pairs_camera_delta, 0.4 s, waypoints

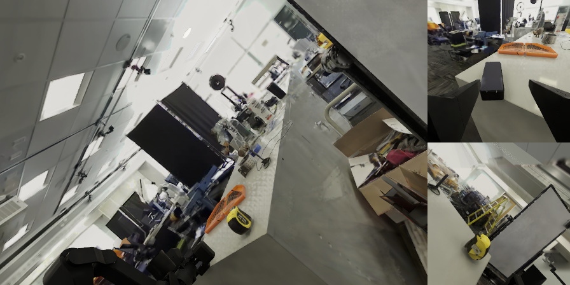R -65 405 818, 17 7 98, 66 -75 -6, 69. Camera 342, -76 -65 -7

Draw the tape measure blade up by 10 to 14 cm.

position x=+70 y=-149 z=-12 rotation rx=+9.3 ry=+20.7 rz=+3.8 grip=-1
